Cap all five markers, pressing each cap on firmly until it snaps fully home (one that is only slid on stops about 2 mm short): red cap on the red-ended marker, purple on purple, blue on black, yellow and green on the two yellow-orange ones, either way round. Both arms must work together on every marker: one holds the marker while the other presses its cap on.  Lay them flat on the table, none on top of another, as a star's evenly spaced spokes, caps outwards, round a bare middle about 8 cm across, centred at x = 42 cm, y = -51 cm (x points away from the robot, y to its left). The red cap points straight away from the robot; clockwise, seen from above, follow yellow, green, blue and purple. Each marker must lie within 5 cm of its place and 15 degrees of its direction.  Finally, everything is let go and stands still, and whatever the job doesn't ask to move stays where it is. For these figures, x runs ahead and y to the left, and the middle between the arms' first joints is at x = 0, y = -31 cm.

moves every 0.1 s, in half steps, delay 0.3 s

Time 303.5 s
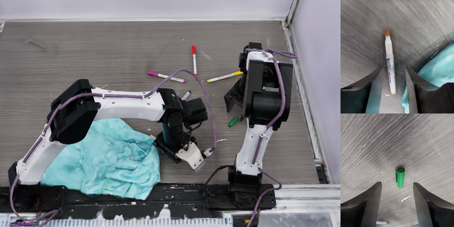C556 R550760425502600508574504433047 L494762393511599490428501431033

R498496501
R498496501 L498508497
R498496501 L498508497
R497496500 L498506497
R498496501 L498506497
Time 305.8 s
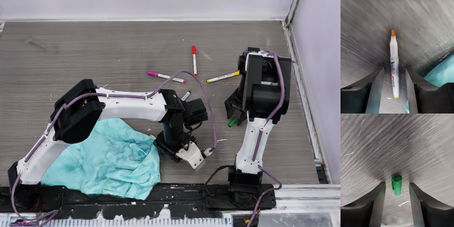C556 R549766423500600500574500433036 L493767395508599491429499430033

R496516491493500500500 L497522500499496506500
R496516491493500500500 L497522500499496506500
R496514491493500500500 L496522501499496506500
R495510493 L497522500498496504500
R495510493494500499483 L497522500
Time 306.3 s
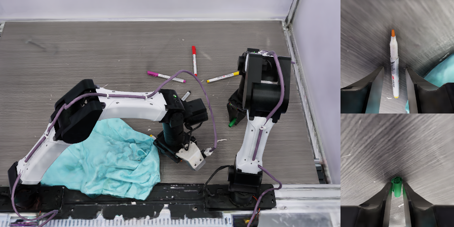C556 R549767422500600498574499433017 L493767395508599491429499430033

R495510493496500501483 L496522501
R497510495496500501488 L496522501
R497510495496500501488 L496522501
R497510495496500501488 L496522501
R497498502502500499490 L496522501
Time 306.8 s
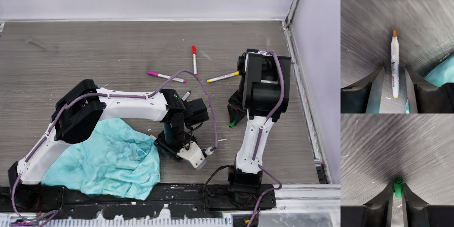C556 R549767422500600498574498433013 L494767395508599491430499428033

R497486507507500500490 L496520501
R499466516516500498490 L496522501
R499446523525500497490 L496522501
R494426526526502499490 L496522501
R491414529524504500490 L496522501
R464410536538514515490 L496522501
R440406547552522529490 L496522501
R422406560571528545490 L496520501
R413416564579528556490 L496522501
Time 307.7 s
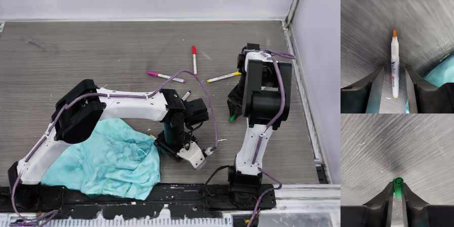C556 R548759424501600508574505433013 L494767395508599491430499428033

R408428571576522566490 L496522501
R406432582575516571490 L496522501
R405424590573508571490 L496522501
R405414590572502569490 L496522501
R409402589563498558490 L496522501
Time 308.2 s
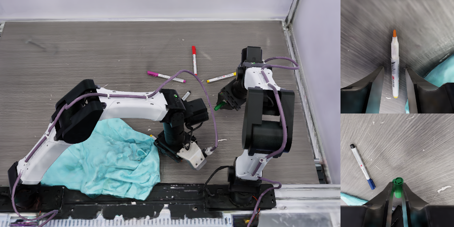C556 R534750430478587544555548432013 L494767395508599491430499428033

R415396585558494550490 L496522501
R435404571544496535490 L496522501
R452422554533498523490 L496522501
R474442536522500514490 L496522501
R488452528519500509490 L496522501
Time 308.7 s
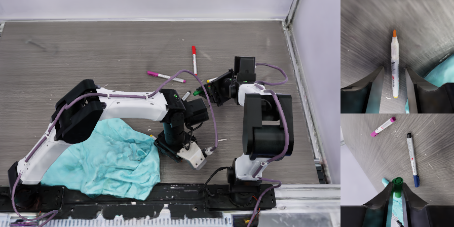C556 R517743441454561564534579449013 L494767395508599491430499428033

R497460524516500506490 L496522501
R498462521515500504490 L496522501
R498462521515500504490 L496522501
R498464521517500503490 L496522501
R498464518515498504490 L496522501
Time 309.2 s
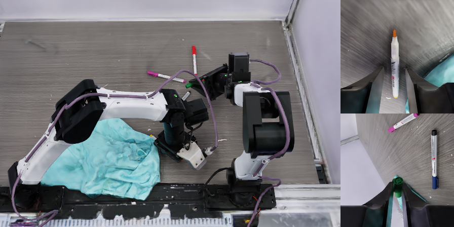C556 R514740443451557566530582451013 L494767395508599491430499428033

R499470516514498502490 L496522501
R500476510508498501490 L496522501
R501482509507500500490 L496522501
R503486508 L496520501
R504492502 L496522501
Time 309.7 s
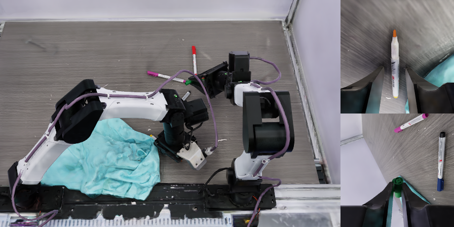C556 R513737444450553568529585456013 L494767395508599491430499428033

R503496500 L496522501
R504498499 L496522501
L496522501
R503504500 L496522501
R502504499 L496522501
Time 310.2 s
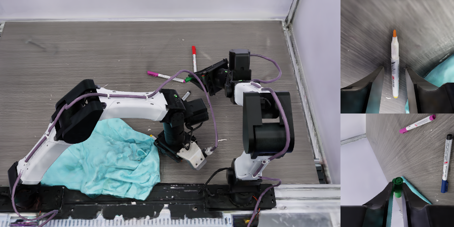C556 R513735445450551570529586458013 L494767395508599491430499428033

L496522501
L496520501
L496522501
L496522501
L496522501
L498510501498500501500
L501500502502500499500
L501502502502500499468
L501502502500500500468
L500502500500500500479
L501502502499502498493
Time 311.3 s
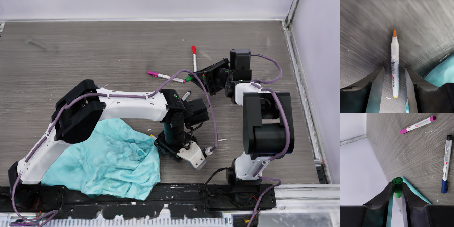C556 R514735445450551570529586458013 L494767395508599491430499428023

L501502502499502498493
L501502502499502498493
L501494502
L502486503
L502482506
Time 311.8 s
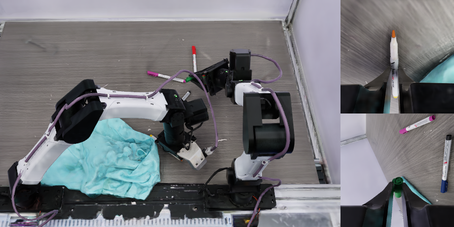C556 R514735445450552570529586457013 L494767395508599491431499428009

L503476510
L501468512
L498460511
L496438508
L493422505
L501416502
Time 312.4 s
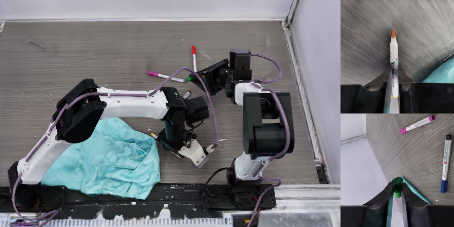C556 R514735445450552570529586457013 L495765397509599491431500427009

L506420498
L472408503488476504493
L434400508475448506493
L395412518460412509493
L379412530452386505493
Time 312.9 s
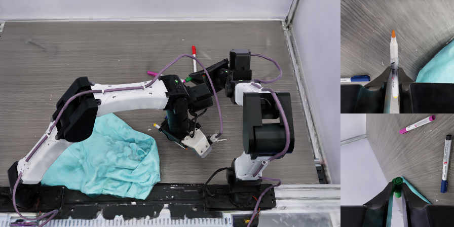C556 R514735445450552570529586457013 L498753400512599492432503427009

R484504502 L389414540448370500493
R469508505 L403422542444366498493
R430518515 L429438553443370496493
R395528528498500501490 L447456560439374497493
R383528522 L467464560446396497493
